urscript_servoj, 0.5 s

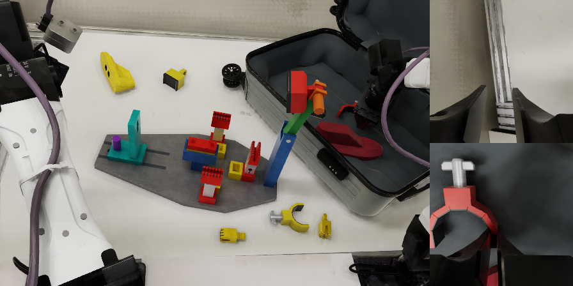R joints 0 105 64 -24 19 34, 391 -338 34, 41 -32 -85, -61 -79 -1, 7. L joints 23 47 56 -48 5 40, 219 410 239, 75 23 -62, -11 -88 -46, 29. Camera -252 190 710, 63 -15 -76, -8 -99 13
servoj([0.0028, 1.8283, 1.1178, -0.4161, 0.3273, 0.5976]) # right
rq_move(235) # right
servoj([0.4048, 0.8128, 0.9799, -0.8464, 0.0832, 0.6921]) # left
rq_move(169) # left

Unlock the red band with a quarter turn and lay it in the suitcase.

servoj([0.0028, 1.8283, 1.1276, -0.4161, 0.3274, 0.5974]) # right
rq_move(167) # right
rq_move(167) # left
